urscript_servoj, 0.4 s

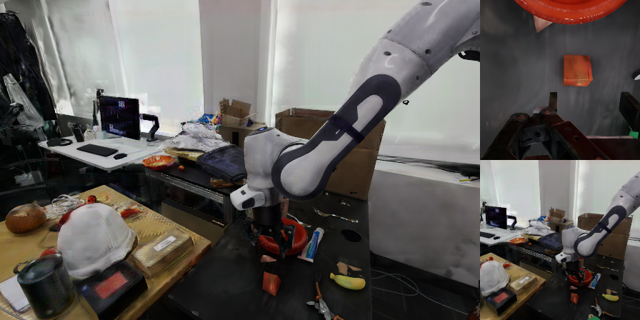R joints -5 58 22 -92 -29 136 -82, 602 167 113, -13 -4 -99, -92 -37 14, 66. Camera 325 528 564, 70 -62 -36, -66 -75 1
servoj([-0.0860, 1.0117, 0.3824, -1.6143, -0.5021, 2.3771, -1.4255])
rq_move(62)

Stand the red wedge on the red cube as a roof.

servoj([-0.0629, 1.0830, 0.3538, -1.5769, -0.5135, 2.4195, -1.3828])
